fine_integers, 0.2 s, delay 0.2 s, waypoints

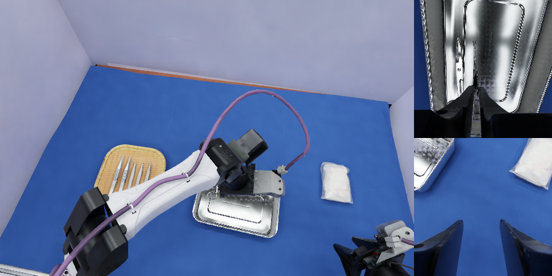R 237 -316 142, 74 40 -54, 47 -88 0, 44. L 333 -49 73, -1 -39 -92, -100 -4 3, 7. Camera 143 -1 749, 45 7 -89, 17 -99 0
23661,-31554,14238,-24919,-6157,-13626,4367,33337,-4893,7294,20359,-19462,3911,661

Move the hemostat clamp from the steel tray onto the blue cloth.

23604,-31529,14252,-24922,-6209,-13679,4279,25453,-6250,11294,22296,-17535,4619,0
